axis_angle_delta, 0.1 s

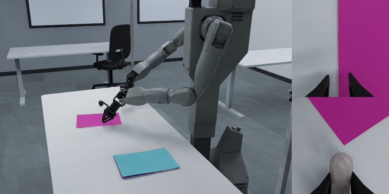R 553 -208 64, 35 59 -73, 86 -51 0, 26. L 698 67 40, 63 6 -77, 9 -100 -1, 27. Base. Camera 622 1898 869, -11 -93 -34, -99 11 0

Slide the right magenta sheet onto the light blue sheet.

right rotation: 0.19 0.68 0.70 0.1; gripper: 1.9
left position: 0.0 -0.3 -0.6; gripper: 2.8
base: 0.0 0.0 0.0
